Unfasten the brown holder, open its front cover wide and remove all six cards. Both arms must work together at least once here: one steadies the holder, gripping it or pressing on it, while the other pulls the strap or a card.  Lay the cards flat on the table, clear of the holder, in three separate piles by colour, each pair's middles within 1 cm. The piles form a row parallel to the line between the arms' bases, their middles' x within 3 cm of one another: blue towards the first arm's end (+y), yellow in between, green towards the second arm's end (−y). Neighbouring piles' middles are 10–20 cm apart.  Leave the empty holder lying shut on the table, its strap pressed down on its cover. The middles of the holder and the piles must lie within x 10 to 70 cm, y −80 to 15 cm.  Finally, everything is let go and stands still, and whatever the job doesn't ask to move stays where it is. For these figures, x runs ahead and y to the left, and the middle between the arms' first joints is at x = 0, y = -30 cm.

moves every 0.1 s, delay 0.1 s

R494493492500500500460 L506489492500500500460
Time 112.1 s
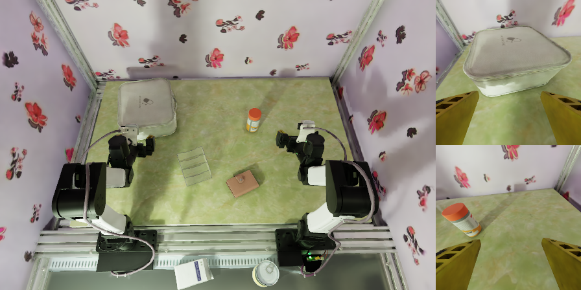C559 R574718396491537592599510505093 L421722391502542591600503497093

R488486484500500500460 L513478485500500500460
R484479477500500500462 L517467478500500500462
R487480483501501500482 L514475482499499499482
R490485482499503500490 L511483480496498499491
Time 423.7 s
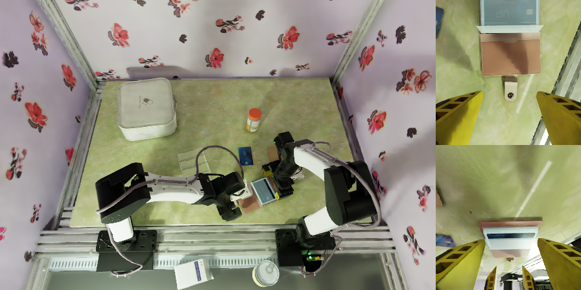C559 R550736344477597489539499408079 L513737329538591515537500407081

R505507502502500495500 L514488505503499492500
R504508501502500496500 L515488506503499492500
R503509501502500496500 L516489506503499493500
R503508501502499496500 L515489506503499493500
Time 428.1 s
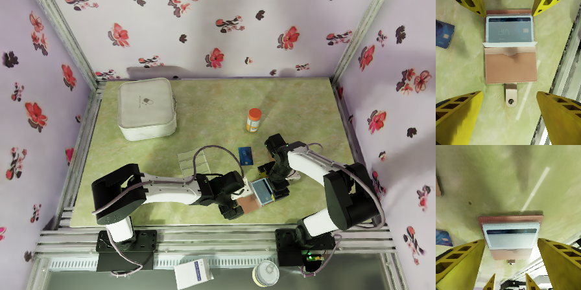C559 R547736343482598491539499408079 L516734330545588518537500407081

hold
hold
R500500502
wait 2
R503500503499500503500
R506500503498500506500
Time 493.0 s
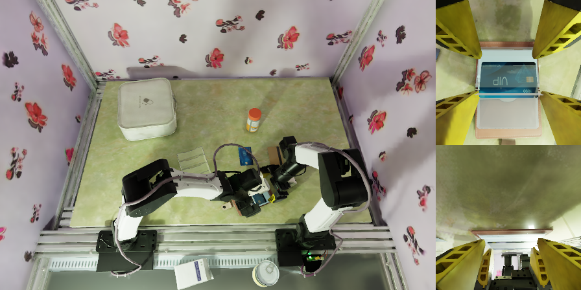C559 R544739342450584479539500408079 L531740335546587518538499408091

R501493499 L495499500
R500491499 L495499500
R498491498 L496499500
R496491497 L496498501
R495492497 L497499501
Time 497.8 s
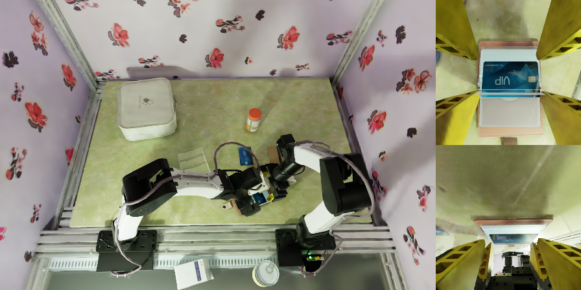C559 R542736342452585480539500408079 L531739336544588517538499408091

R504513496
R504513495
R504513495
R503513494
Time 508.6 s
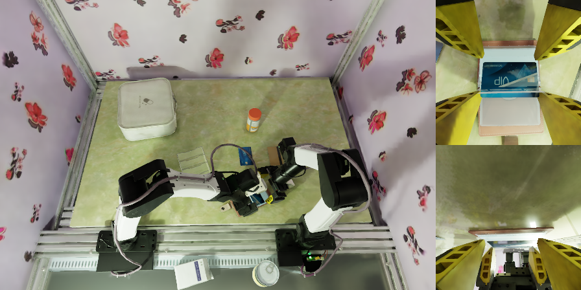C559 R541739341446581478537500407079 L529739335544588518539499408084

R504492501502498493500 L507499503
R504491501502498494500 L508499503
R504489501502498494500 L508499503
R504489501502499495500 L508499503502500497500
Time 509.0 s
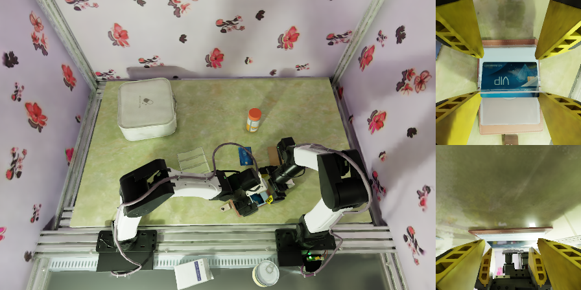C559 R542739341448582478538500407079 L529739335542589517539499408084

R503489502501499495500 L509499504502500497500
R502489502501499497500 L509499503502500497500
R501489501 L509498503501500497500
R500489501 L508498503501500497500
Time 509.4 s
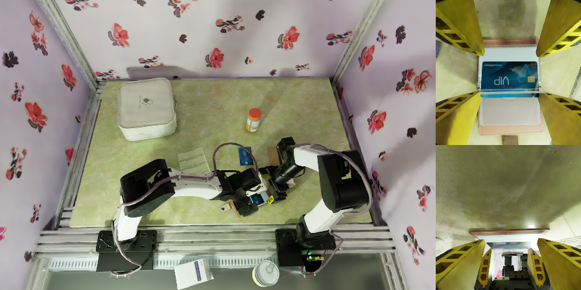C559 R542739341450584479538500408079 L529739335542589517539499408084

R500489501 L507498502501500497500
R500490501 L506498502
R499492501 L504498501
R499496499 L503498501
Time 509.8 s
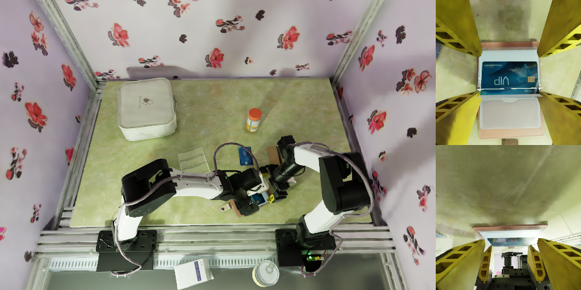C559 R543737342451585479539500408079 L530740335543589517539499408084

R499498499 L502498500
L502498500
L502498500
L502498500
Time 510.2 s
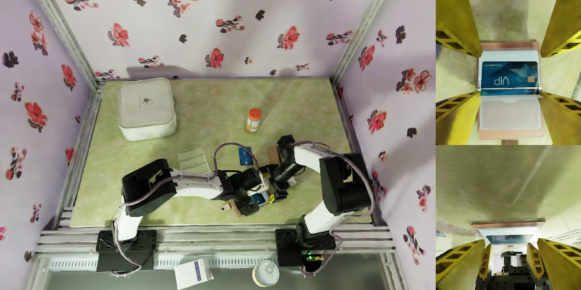C559 R543737341452585478539499408079 L530740335543589518539499408084

L502498500
L502498500
L502498500
L502498500
L501498500
L501498500
L501498500
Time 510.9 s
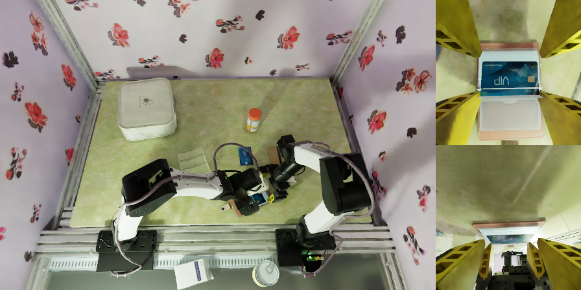C559 R543737341452585478539499408079 L530740335543588518539499408084

L501498500
hold
L500498501
L500498501
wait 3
R498501500501499500500
R496501500
R495503500501497500500
R496504501501497500500
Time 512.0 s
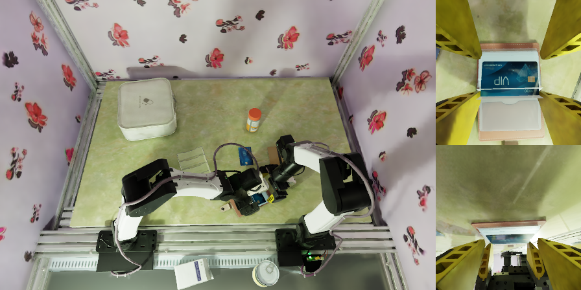C559 R542737341452585478540499408079 L530740335543588518539499408084

R497506501
R498507502
R499508501
R500509500
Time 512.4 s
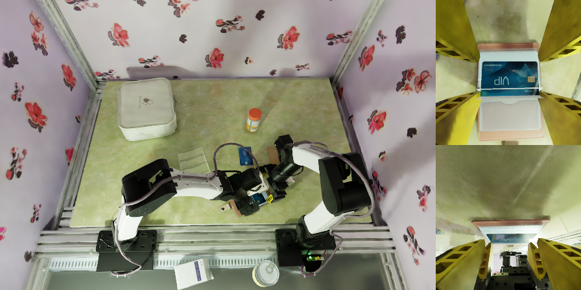C559 R541737341452585479541500409079 L530740335543588518539499408084

R501510499
R502510498
R503511497
R505511497
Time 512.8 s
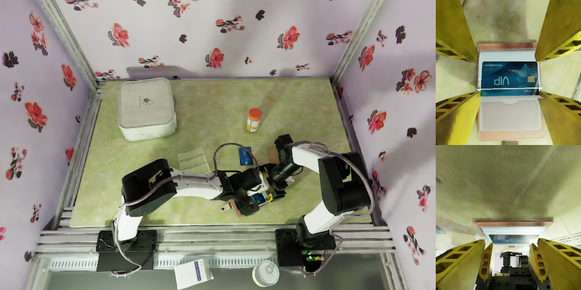C559 R541737342452585480541501409079 L530740335543588518539499408084

R505510497
R504510496
R504509497
R504509497
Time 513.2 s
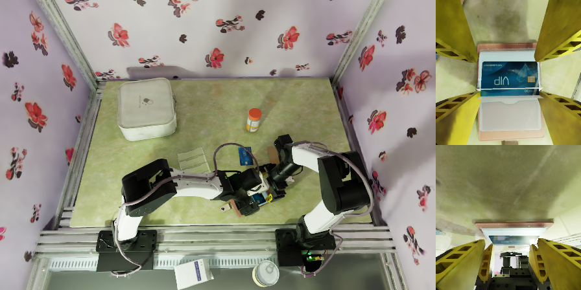C559 R541737342452585479541501409079 L530740335543588518539499408084

R504509497
R504509497
R503508497
R503505497
R502503497
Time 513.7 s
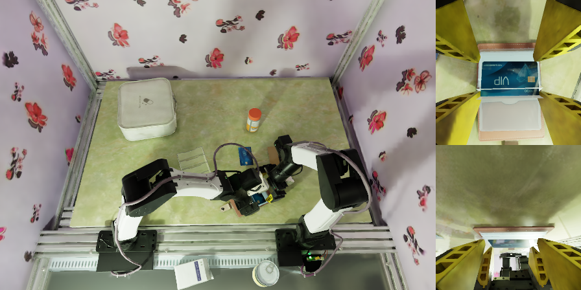C559 R541739342452585478542500409079 L530740335543588518539499408084

R502503496
R502503496
R502503496
R501503496
R501502496
R501502496
R501502496
R501502496 L500499500500500500514
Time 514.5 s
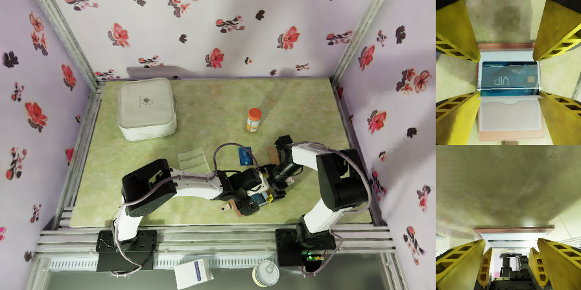C559 R542739342452585478542501409079 L530740335543588518539499408084

R501502496 L500499500500500500506
R501502496
R501502496 L500502500
R501502496 L500503499
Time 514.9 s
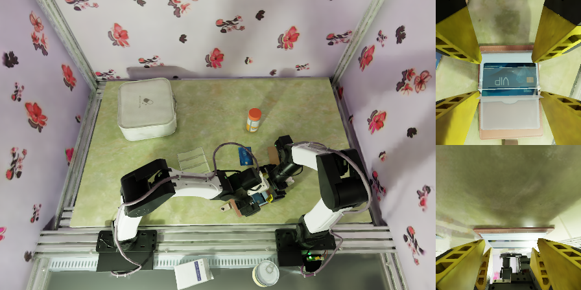C559 R542739342452585478542501409079 L530739335544588518539499408090

R501502496 L500503499
R501502496 L499503500
R501502496 L500503499
R501502496 L499503499
R501502496 L499503499500499501500
R501502496 L499502499
R501502496 L499502499500498501500
R501502497 L500502499
R501502496 L499502499
R501502497
R501502496
R501502496
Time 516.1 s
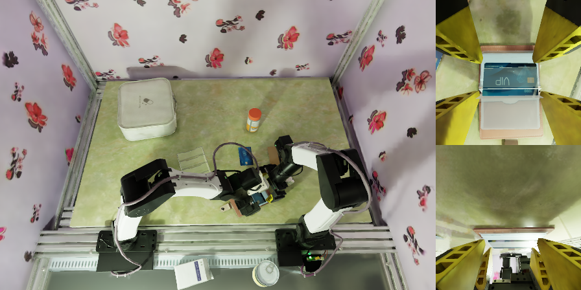C559 R542739342452585478542501409079 L530739336544588519541499409090

R501502497
R501502496
R501502497
R501502497
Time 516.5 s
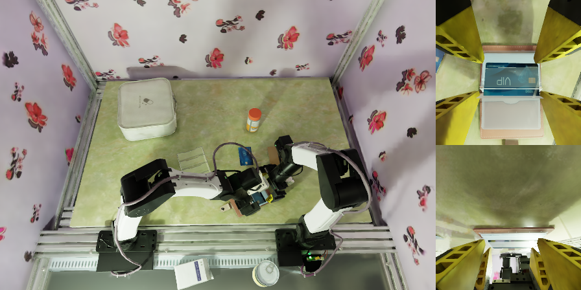C559 R542739342452585478542501409079 L530739336543588519542499409090

R501502497
R501502496 L500502499
R501502497 L500502498
R501502497 L500502498
R501502497 L500502498
R501502496 L500502498
R501502497 L500502498
R501502496 L500502498
R501502497 L500502498
R501502497 L501501499
R501502497
R501502497
R501502497 L502499500
R501502497 L502498500
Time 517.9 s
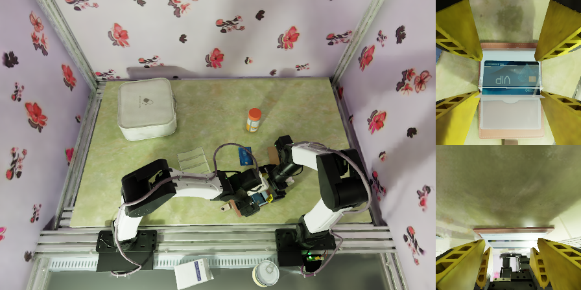C559 R542739342452585478542501409079 L530739335543588519541500409090

R501502496 L502498500
R501502497 L502498501
R501502497 L502498501
R501502497 L502498501
R501502497 L502498501
R501502497 L502498501
R501502497 L501499501
R501502497 L501499500
R501502496
R501502497
R501502497 L501499500500500500495
R501502497 L501499500500500500495
R501502497 L501500500500500500495
R501502497 L500500500500500500495
R501502497 L499501500500500500495
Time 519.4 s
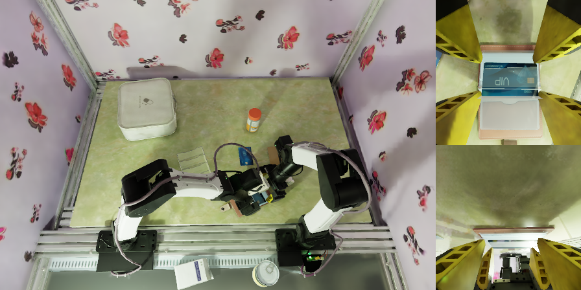C559 R542739342452585478542501409079 L530739335543588519541500409084

R501502497 L499501500500500500495
R501502497 L499501500500500500507
R501502497
R501502497
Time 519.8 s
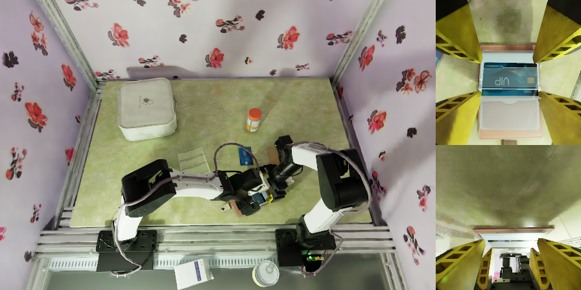C559 R542739342452585478542501409079 L530739335543588519541500409084

R501502497
R501499497
R501497497
R502494497
R503491498
R505491498
R506491499
R506494499
R505496500
